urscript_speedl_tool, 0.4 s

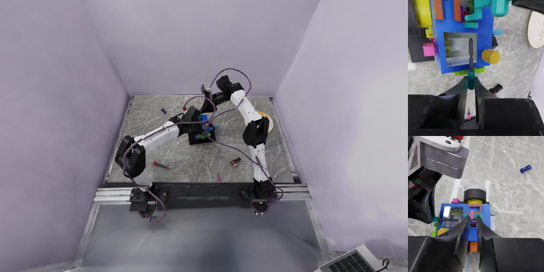R 0 714 619, -91 39 -16, -17 0 99, 12. L 1 781 520, 34 76 56, 86 -50 15, 11. Camera 937, 1 85 53, 100 -2 0

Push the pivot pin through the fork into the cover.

speedl(in_tool([-0.002, -0.001, 0.002, 0.00, 0.00, 0.00]), a=5) # right
rq_move(255) # right
speedl(in_tool([0.000, 0.000, 0.000, 0.00, 0.00, 0.00]), a=5) # left
rq_move(255) # left
